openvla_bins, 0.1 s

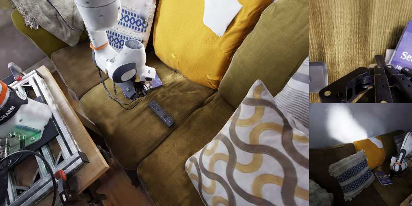R -89 -40 862, -3 54 84, -65 -65 39, 0. Camera 893, -13 -47 -87

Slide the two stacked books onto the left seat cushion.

128 128 128 128 128 128 0
